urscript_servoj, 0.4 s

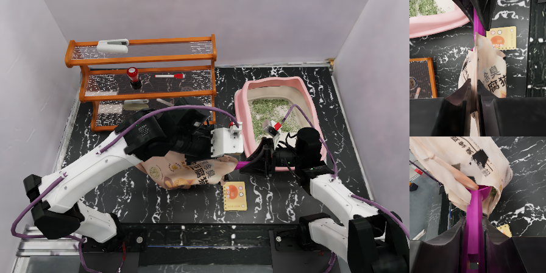R joints 11 62 21 23 -74 14, 184 -103 167, 7 99 -10, 86 -12 -49, 20. L joints -59 83 97 -61 11 33, 167 -2 286, 18 -66 -73, -97 1 -25, 6. Camera -166 10 934, 51 1 -86, 0 -100 -1
servoj([0.1901, 1.0747, 0.3650, 0.4024, -1.2896, 0.2454]) # right
rq_move(195) # right
servoj([-1.0309, 1.4533, 1.6867, -1.0719, 0.1885, 0.5728]) # left
rq_move(237) # left

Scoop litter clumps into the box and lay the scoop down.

servoj([0.1649, 1.1014, 0.2858, 0.5881, -1.3093, 0.3268]) # right
rq_move(255) # right
servoj([-1.0679, 1.4983, 1.6940, -1.1318, 0.1712, 0.5886]) # left
rq_move(255) # left
